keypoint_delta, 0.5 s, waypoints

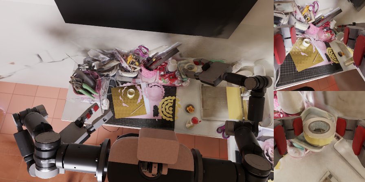R 346 1141 564, -44 71 55, 77 -2 64, 64. L -167 1066 271, 64 24 73, 71 -55 -44, 106. Camera 1296, 1 94 33, 100 -1 0

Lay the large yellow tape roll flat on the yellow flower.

R498452499499497500490499497 L499500501499499501499498501
